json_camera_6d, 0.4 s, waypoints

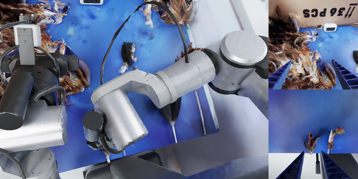R -82 170 637, -21 38 90, 94 -17 29, 43. L -234 -109 527, -21 -65 73, 97 -5 23, 103. Camera 711, 22 -23 -95
{"right": {"position": [-0.082, 0.170, 0.637], "rotation": [-0.260, -0.911, 0.320, 0.943, -0.167, 0.289], "gripper": 0.043}, "left": {"position": [-0.234, -0.109, 0.527], "rotation": [0.112, -0.757, -0.644, 0.972, -0.053, 0.231], "gripper": 0.103}}

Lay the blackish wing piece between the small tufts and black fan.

{"right": {"position": [-0.049, 0.025, 0.667], "rotation": [-0.120, -0.950, 0.287, 0.969, -0.049, 0.243], "gripper": 0.070}, "left": {"position": [-0.234, -0.109, 0.527], "rotation": [0.112, -0.757, -0.644, 0.972, -0.053, 0.231], "gripper": 0.103}}
